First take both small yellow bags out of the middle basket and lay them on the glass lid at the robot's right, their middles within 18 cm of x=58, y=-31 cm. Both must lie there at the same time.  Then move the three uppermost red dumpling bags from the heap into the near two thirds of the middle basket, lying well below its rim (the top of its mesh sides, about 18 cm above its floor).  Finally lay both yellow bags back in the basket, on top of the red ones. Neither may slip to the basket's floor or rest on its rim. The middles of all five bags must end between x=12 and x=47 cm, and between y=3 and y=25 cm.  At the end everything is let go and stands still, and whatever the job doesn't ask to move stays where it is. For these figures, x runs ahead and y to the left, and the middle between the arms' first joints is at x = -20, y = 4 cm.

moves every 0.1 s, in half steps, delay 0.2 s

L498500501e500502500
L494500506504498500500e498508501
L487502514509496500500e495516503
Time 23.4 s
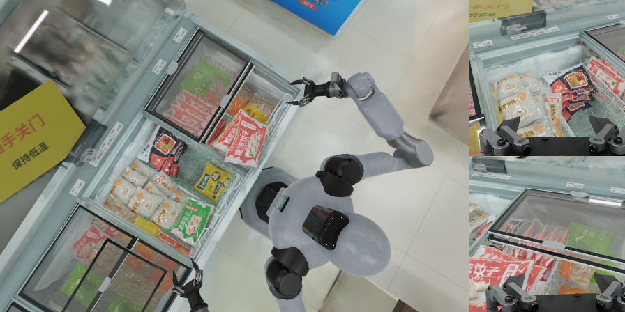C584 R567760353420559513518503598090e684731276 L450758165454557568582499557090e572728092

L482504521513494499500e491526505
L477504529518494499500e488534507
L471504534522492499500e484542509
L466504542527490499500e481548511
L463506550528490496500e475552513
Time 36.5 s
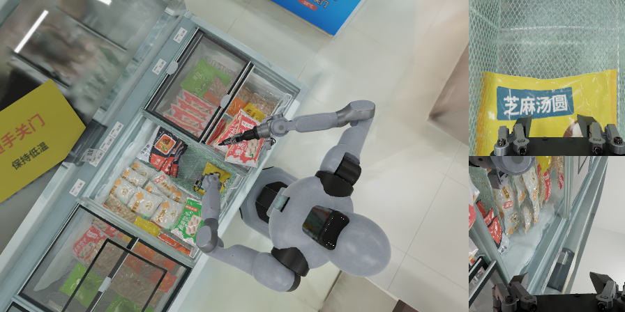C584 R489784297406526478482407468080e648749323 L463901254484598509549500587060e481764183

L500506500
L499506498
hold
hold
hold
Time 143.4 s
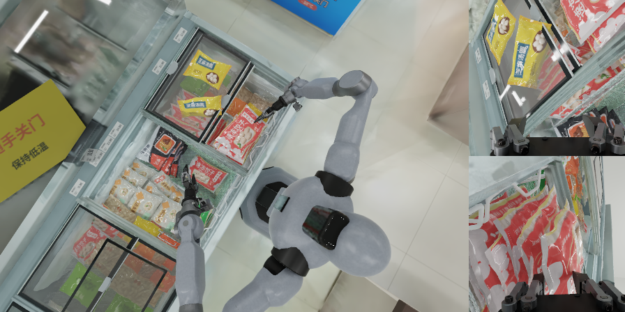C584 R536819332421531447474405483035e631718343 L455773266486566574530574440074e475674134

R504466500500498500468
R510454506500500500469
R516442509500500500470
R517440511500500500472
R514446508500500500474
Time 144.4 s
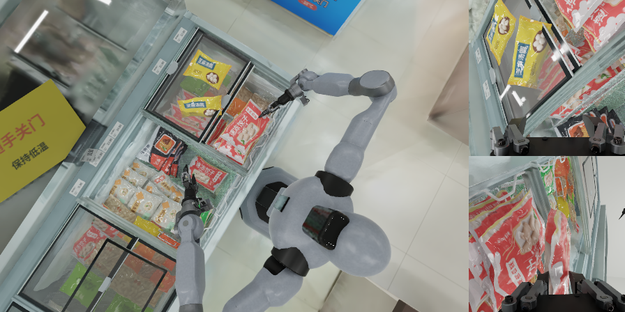C584 R541802335421532447473405483027e644709338 L454773266486566574530574440074e475674134

R492492498
R493492499
R495494498
R496496497
hold
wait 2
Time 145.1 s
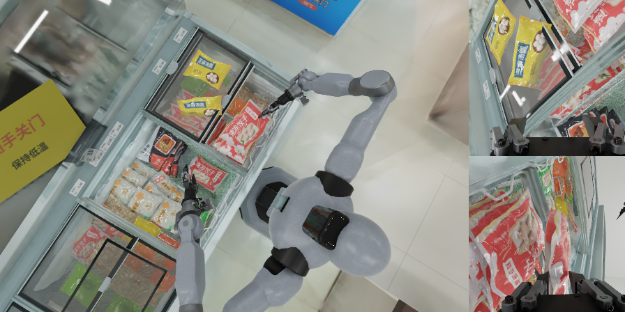C584 R540802334421531447474405483027e645709337 L454773266486566574530574440074e475674134

R478464485
R457428471
R452426467496502502490
R461454471496504500490
R476486477494508497490
R478496480494510497490
R480502481494510497490
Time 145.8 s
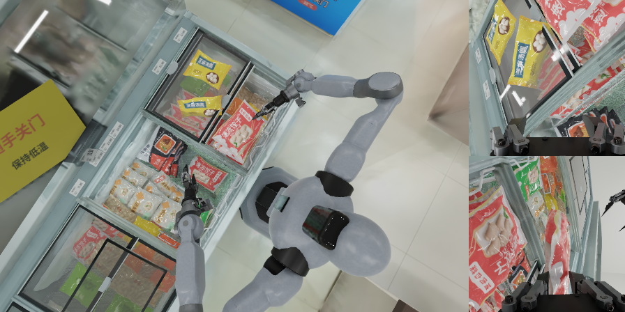C584 R531790329420530448474405485027e649707335 L454773266486566574530574440074e475674134

R482504480493510495490
R482506480493510495490
R482504480493510495490
R481506478493510495490
R483506477491510496490
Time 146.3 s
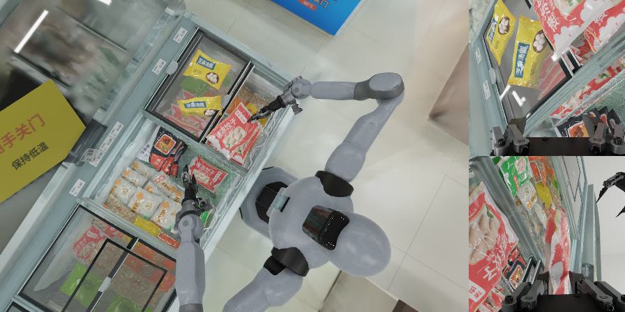C584 R525789325416529454470405494027e650706334 L454773266486566574530574440074e475674134

R483506477491508496490
R480506477493508495490
R480504477493510495490
R482504476493508495490
R481506474493508495490
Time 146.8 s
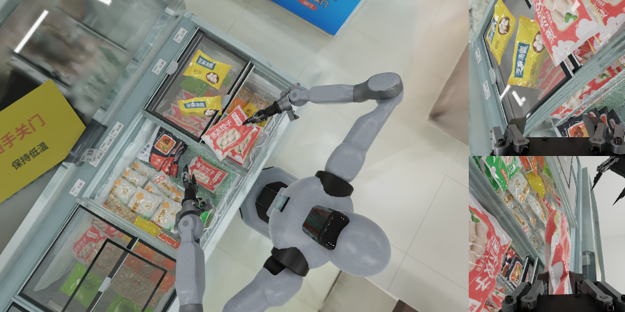C584 R518789322413529461467406503027e649707334 L454773266486566574530574440074e475674134

R480506477493508495490
R481506474491508496490
R479504475491508496490
R481506474493508495490
R482504476493508495490
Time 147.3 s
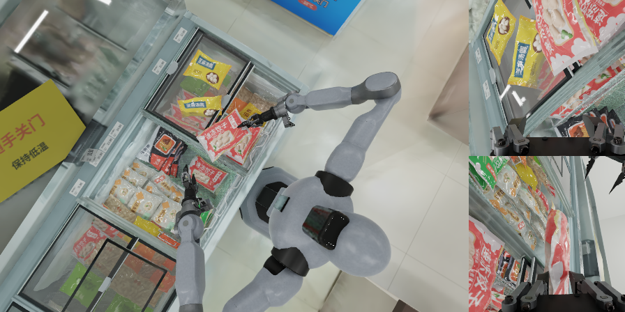C584 R512789317410529468465407514027e647707336 L454773266486566574530574440074e475674134

R482504476493508495490
R479504475493508495490
R481506474493508495490
R480506472493508495490
R481506474493508495490
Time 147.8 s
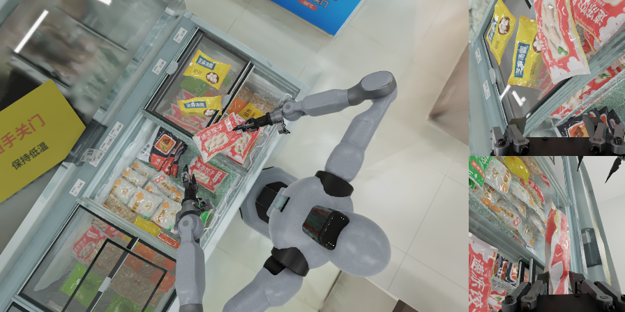C584 R506789314408531475464410523027e645709337 L454773266486566574530574440074e475674134

R480504472492508498490
R481504474492508498490
R481504474493508495490e489520504
R479502475493508495490e489522504
R478500473492508498490
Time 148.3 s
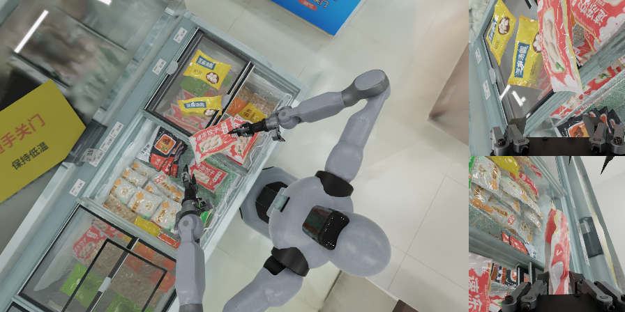C584 R500790309407532482464413533027e640711340 L454773266486566574530574440074e475674134

R477498474494506497490
R478500476494506497490
R478498476495508498490
R475496475495508498490
R477498474492508498490
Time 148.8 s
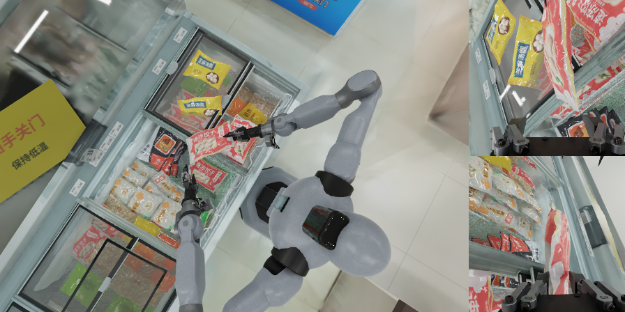C584 R494791305407535490464417543027e635716342 L454773266486566574530574440074e475674134

R477496474492508498490
R477498474495508498490
R475496475495506498490
R475496475495506498490
R476494477495508498490
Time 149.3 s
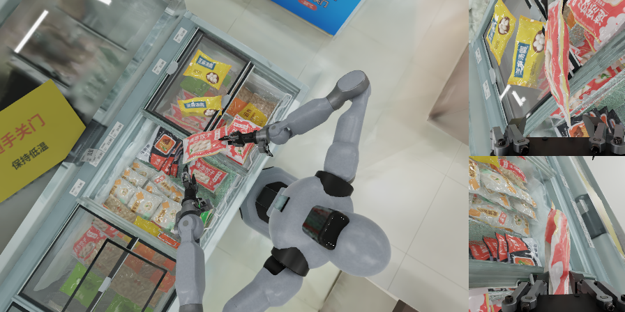C584 R487791301407537496466421551027e627721344 L454773266486566574530574440074e475674134

R475492475493506499490
R475492475493506499490e475532500
R475494479495508498490e472534499
R477494479495506498490
R458472466498502501490
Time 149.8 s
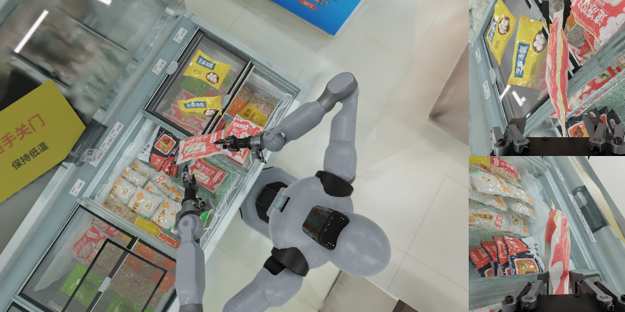C584 R481791297408540502469426559027e618727345 L454773266486566574530574440074e475674134

R442452457498502501490
R448448460
R466460475501498506490
R484484493
R493492495
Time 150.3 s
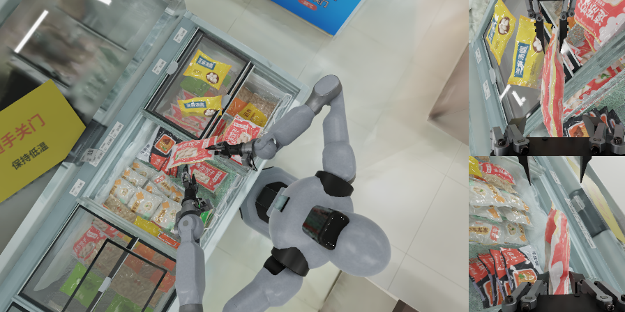C584 R472784289409542504470428562027e607733345 L454773266486566574530574440074e475674134

R496494502
R496494502
R496494500
R496494500
R497496499
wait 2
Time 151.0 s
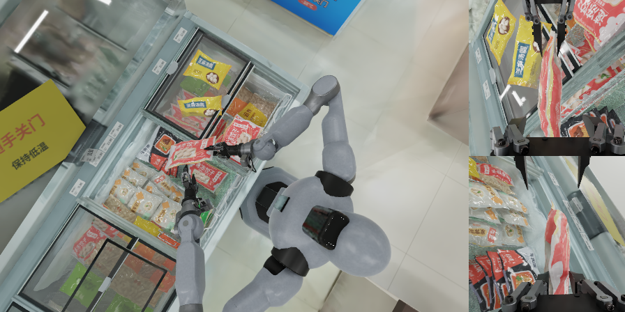C584 R471783288409541504470427562027e605734345 L454773266486566574530574440074e475674135

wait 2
L499506510498500501500
L495512521
L496516525496500502500
L493518524
Re489482506 L497516527496498502500
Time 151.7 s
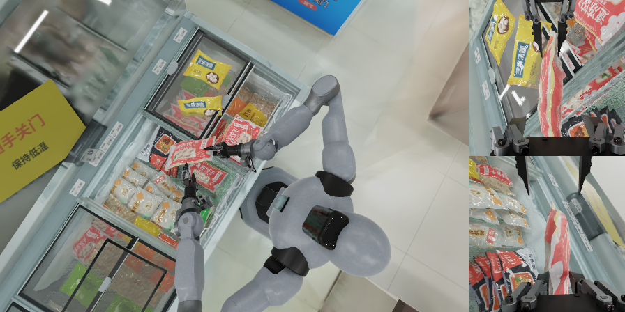C584 R470783288409540504471427562027e605734345 L454774268486566574529574439074e473674138

Re488478507 L494518526
L498516526499500503500
L494516522
L498518522
L495520523
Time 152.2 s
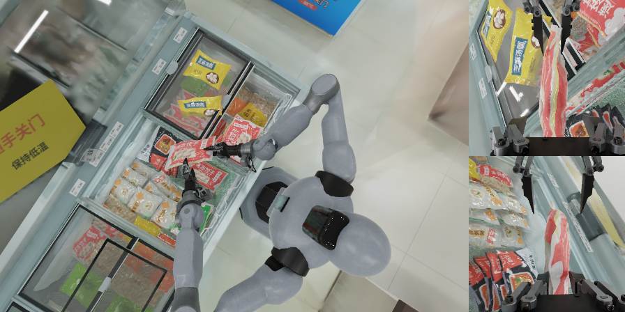C584 R470783288409540504470427562027e604732346 L453778274484567572529573438074e470674147

Re488476507 L496522523
Re488474507 L494522522
L495522523
L495522523
L496520523
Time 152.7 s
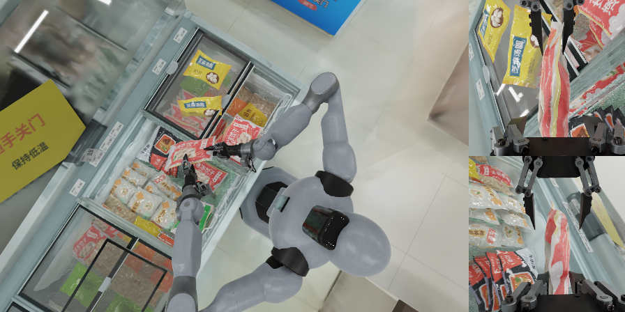C584 R470783288409540504471427562027e602729346 L452782279484567572528573438074e467675153

L495516516
Re489480506 L498508508498500501460
Re491482505 L500502504498500501460
L502500504500500500460
L501500502500500500460
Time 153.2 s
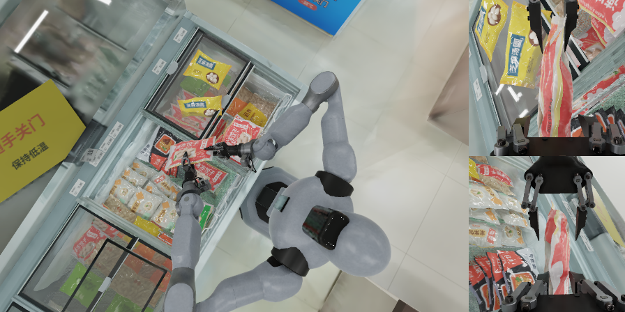C584 R470783288409540504471427562027e602728347 L450786283483568572528573438054e465678159

L501500502500500500467
L501500502500500500474
L501500502500500500474
L501500502500500500474
R500500500499500498540
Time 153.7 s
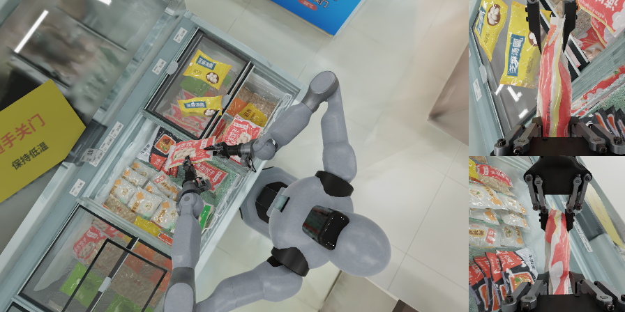C584 R470783288409540504471427562027e601727347 L450786283483568572528573438027e465678159

R500500500499500498540
R502502499500500500538
R504510500499500498519 L499494503
R504510500501500497506 L499494503
R504506503 L499494503
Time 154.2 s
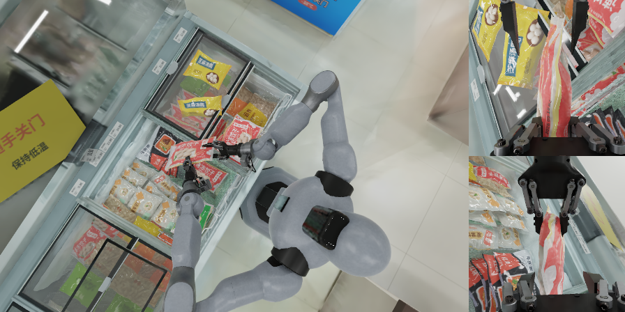C584 R470781288408539504472426562064e601727347 L451787283483568571529572437027e465678160

R501504502 L499494503
L498496501
hold
R505500502
R512496500
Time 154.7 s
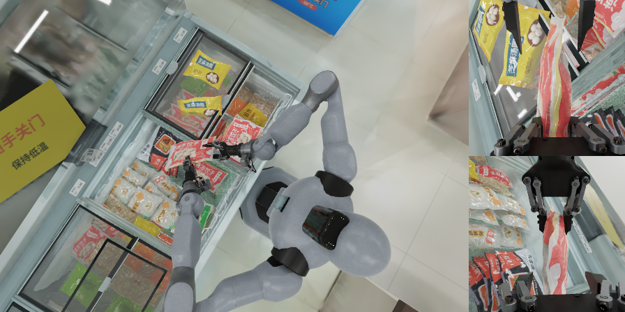C584 R470782288408540504471427561069e601727347 L451787283483568571528573437027e465678160

R521492500
R525488500
R528486501e521476505 L499502498
R528484501e520474503 L501502497
R527484499 L501504497500502500490
R527486499 L501504497
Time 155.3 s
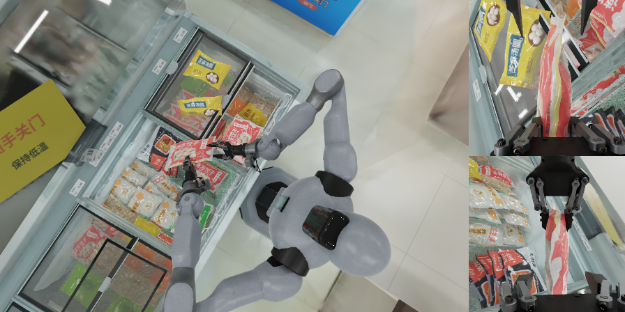C584 R476781288409541504470427561069e605724347 L451786283483568572528573438027e465678159

R527484499 L498504496
R520486498 L495504496498500501490
R519490501 L498510488496508505490
R522494506501496502500e525476500 L500516479495516507490
R523496508503496501500e531472499 L500522475495518507490
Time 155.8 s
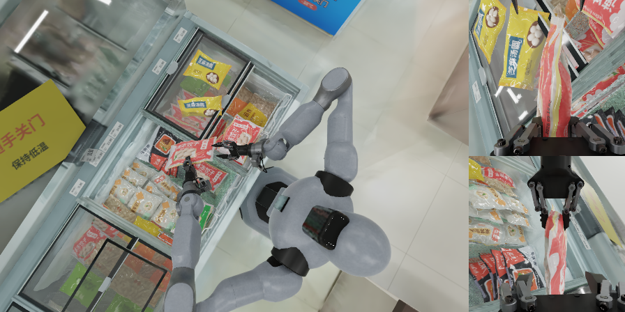C584 R482778288409541504470427561069e611721347 L451787282484568572526573437027e465678159

R519496510 L495518478494514506490
R518500508504496503500 L496516480494514506490
R519504514506494503500 L497516479495516507490
R520510521505494502500 L499522473495516507490
R514506517504494503500 L497518479496514505490
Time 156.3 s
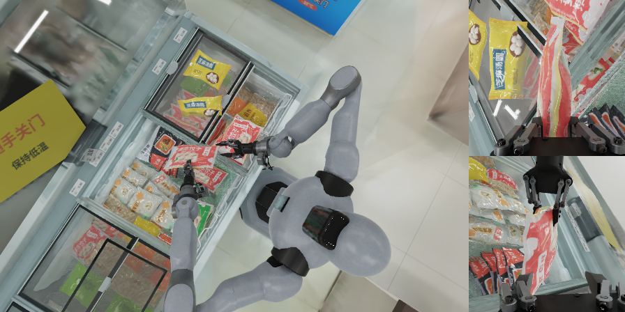C584 R487778289408539501469425558069e618717347 L452791278491570571511571431027e466677158

R514508522505496502500 L496516480496514505490
R517510523508494502500 L496516480495516507490
R520512523508494502500 L498520476493516508490
R516512521505496502500 L498516480495514507490
R515510519505494502500 L499514482497514506490
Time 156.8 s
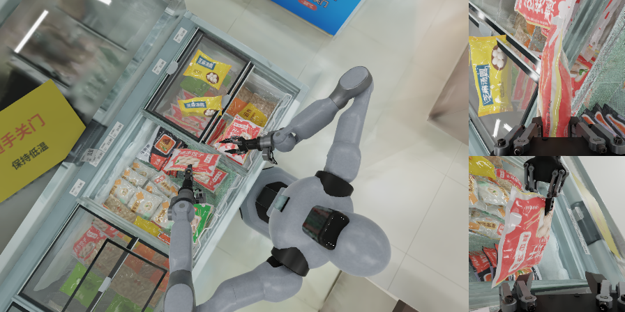C584 R492780293407537498467422552069e627714345 L452796272498573569497568427027e466676158

R516510521505494502500 L497518479497516506490
R519512526506494503500 L498520476495518507490
R515510519505494502500 L497518479494514506490
R517514523505496502500 L500518479494512506490
R518510520506494503500 L500520479495516507490
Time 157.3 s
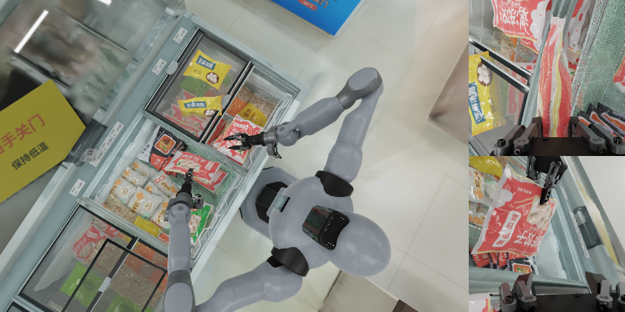C584 R496783297407536493465419547069e634711342 L452799267503575566481565427027e466676158

R521516525507494501500 L499522478495518507490
R520514523507494501500 L499522478495516507490
R520514523506494503500 L501528481496512505490
R520516523506494503500 L504530486496508502490
R521516525507494501500 L503532489496506502490
